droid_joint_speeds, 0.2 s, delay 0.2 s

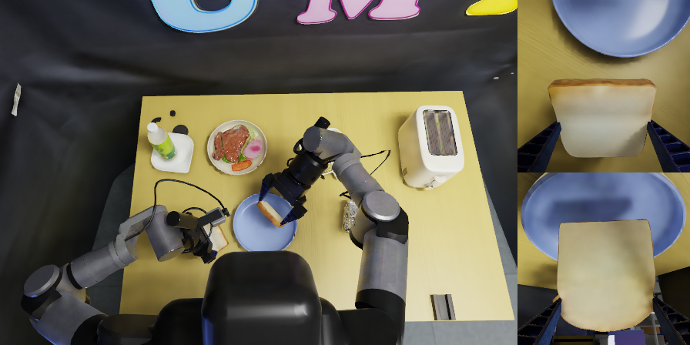R joints -72 -32 65 -40 -118 88 -24, 353 -61 124, -42 50 -76, -77 -64 0, 92. L joints -30 57 -42 -127 55 76 87, 283 130 95, 13 -31 -94, -87 -48 4, 91. Camera 62 -29 1247, 35 0 -94, -3 -100 -1

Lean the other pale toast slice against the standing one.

[0.00, 0.00, 0.00, 0.00, 0.00, 0.00, 0.00, 0.18, 0.44, -0.08, 0.09, -0.14, -0.38, -0.67, -0.01, 0.18]
